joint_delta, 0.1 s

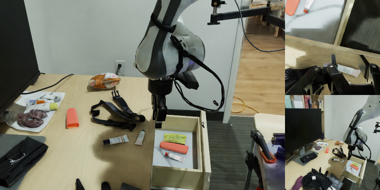R joints -16 28 -7 -137 26 166 -67, 439 -221 60, 5 2 -100, -33 94 1, 42. Camera 315 563 631, 18 -84 -51, -98 -21 0

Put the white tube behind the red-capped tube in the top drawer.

R562543476574452465540499
